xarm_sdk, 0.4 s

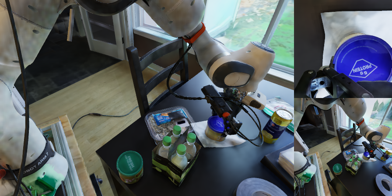R 622 -165 38, -13 5 -99, 35 94 0, 82. Camera 156 -402 593, 38 65 -66, 85 -52 -2
arm.set_servo_cartesian([621.6, -165.2, 37.9, 180.0, -8.2, 159.7])
arm.set_gripper_position(787)

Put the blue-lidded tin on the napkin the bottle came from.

arm.set_servo_cartesian([621.8, -165.2, 38.1, 180.0, -8.1, 159.7])
arm.set_gripper_position(850)
